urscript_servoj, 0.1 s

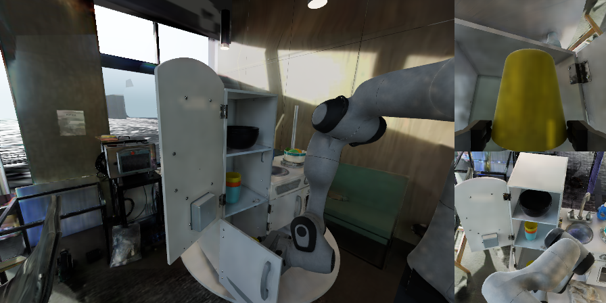R joints -34 88 14 -106 137 108 24, 473 10 207, 91 29 -30, -31 95 -1, 72. Camera 63 485 755, 77 -59 -23, -60 -80 2
servoj([-0.5888, 1.5424, 0.2472, -1.8429, 2.3862, 1.8851, 0.4183])
rq_move(20)

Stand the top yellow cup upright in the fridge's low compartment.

servoj([-0.4792, 1.6283, 0.2916, -1.6147, 2.4796, 2.0241, 0.4757])
rq_move(30)
